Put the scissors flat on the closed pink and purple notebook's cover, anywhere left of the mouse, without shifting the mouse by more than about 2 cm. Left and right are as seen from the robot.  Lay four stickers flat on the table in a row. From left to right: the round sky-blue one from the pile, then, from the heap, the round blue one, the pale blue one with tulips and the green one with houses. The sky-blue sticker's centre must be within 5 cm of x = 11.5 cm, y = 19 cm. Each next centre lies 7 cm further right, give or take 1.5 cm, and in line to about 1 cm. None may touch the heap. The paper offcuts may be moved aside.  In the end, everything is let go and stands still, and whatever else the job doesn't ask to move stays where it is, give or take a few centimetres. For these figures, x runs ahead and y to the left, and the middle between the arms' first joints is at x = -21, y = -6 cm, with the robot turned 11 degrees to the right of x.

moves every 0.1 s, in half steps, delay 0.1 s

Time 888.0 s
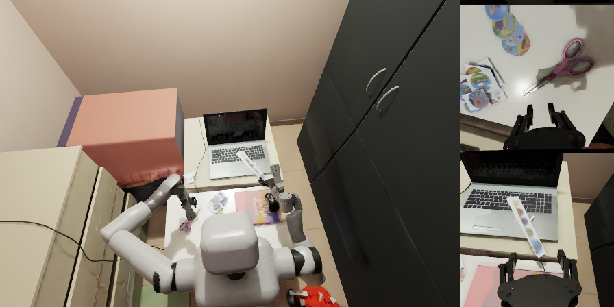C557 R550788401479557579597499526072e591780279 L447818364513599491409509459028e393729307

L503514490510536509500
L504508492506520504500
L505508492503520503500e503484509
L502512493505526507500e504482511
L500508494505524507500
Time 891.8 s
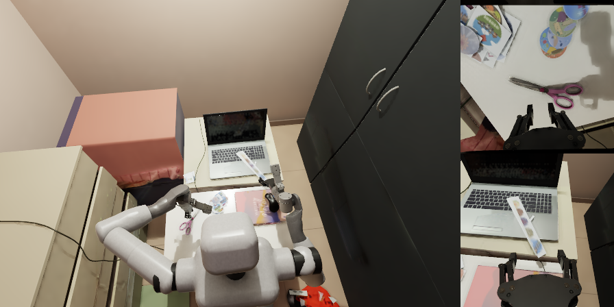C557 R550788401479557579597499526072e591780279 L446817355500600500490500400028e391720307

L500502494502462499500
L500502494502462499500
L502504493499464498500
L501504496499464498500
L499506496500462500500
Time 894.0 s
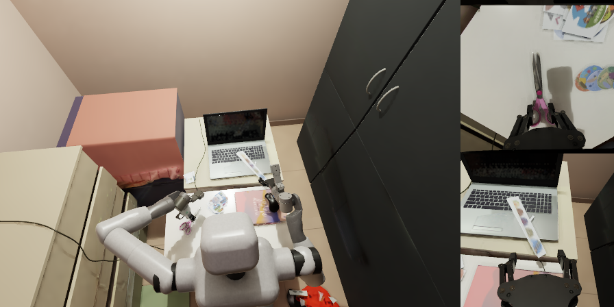C557 R550788401479557579597499526072e591780279 L444824351500600500584500446028e391721307

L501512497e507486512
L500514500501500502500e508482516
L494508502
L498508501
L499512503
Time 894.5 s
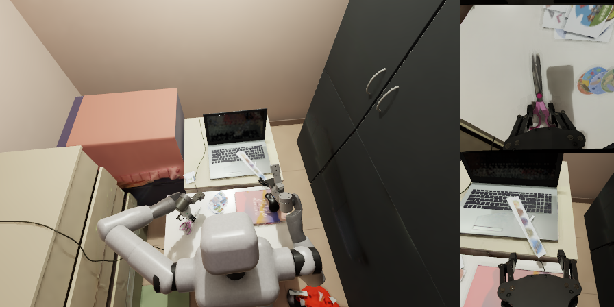C557 R550788401479557579597499526072e591780279 L444827350500600500584500446028e393720309

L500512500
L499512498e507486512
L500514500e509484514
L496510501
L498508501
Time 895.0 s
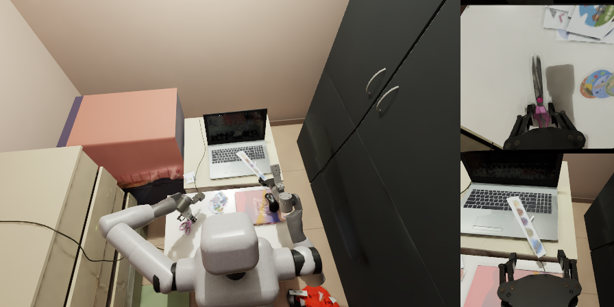C557 R550788401479557579597499526072e591780279 L444830350500600500584500446028e394719311

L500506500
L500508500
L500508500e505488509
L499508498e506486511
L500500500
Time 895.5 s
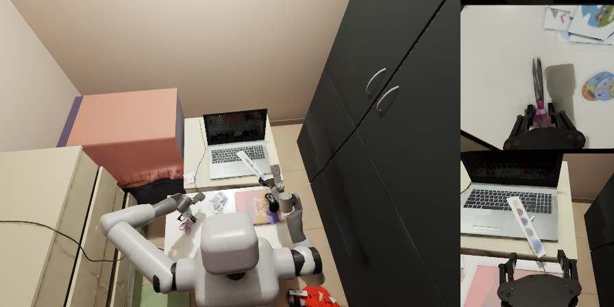C557 R550788401479557579597499526072e591780279 L445831351500600500584500445028e395718312

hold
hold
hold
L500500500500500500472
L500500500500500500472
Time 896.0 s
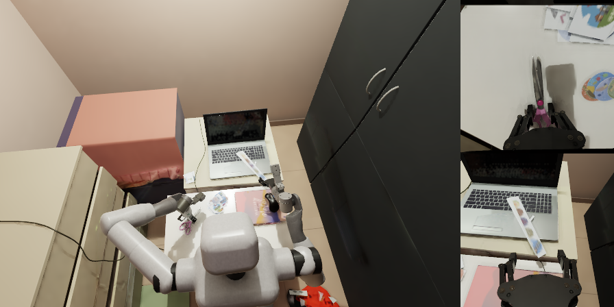C557 R550788401479557579597499526072e591780279 L445831351500600500584501446022e395717313

L501500502500500500484
L501500502500500500484
L500500500500500500485
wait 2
L509472501500516500490
L516446503500532500490
L530442512502536499490
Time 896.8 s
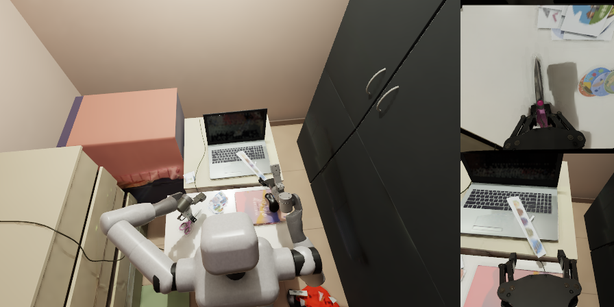C557 R550788401479557579597499526072e591780279 L446828350499600499579500439016e396715314

L537452514502536499490
L552470515501538497490e535460538
L559482517502538499490e548460549
L559490517501538502490
L566496517501538502490
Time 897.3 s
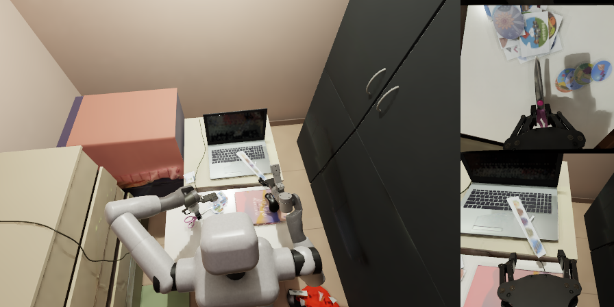C557 R550788401479557579597499526072e591780279 L458820353500600500555500416016e403708321

L568498518501538502490
L571498519500538500490
L570498522502538499490e571476542
L569498520502536499490e573476537
L564498519501536502490
